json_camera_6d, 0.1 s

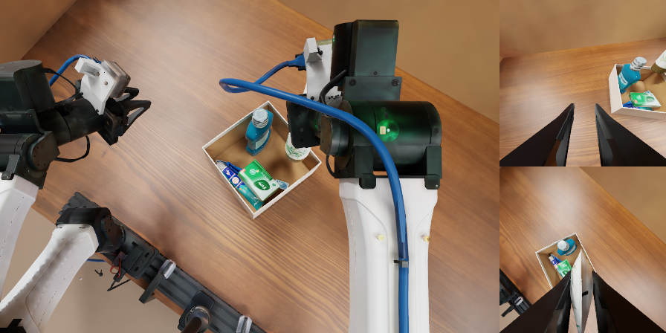R 93 -83 503, -9 -24 97, 98 -18 5, 23. L -207 -124 595, 60 -43 67, 71 68 -20, 32. Camera 758, 0 -26 -96
{"right": {"position": [0.093, -0.083, 0.503], "rotation": [-0.164, -0.953, -0.253, 0.982, -0.182, 0.049], "gripper": 0.023}, "left": {"position": [-0.207, -0.124, 0.595], "rotation": [0.375, -0.595, -0.711, 0.707, 0.680, -0.196], "gripper": 0.032}}

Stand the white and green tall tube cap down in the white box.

{"right": {"position": [0.066, -0.087, 0.479], "rotation": [-0.233, -0.916, -0.325, 0.961, -0.268, 0.068], "gripper": 0.000}, "left": {"position": [-0.207, -0.124, 0.595], "rotation": [0.375, -0.595, -0.711, 0.705, 0.681, -0.198], "gripper": 0.032}}
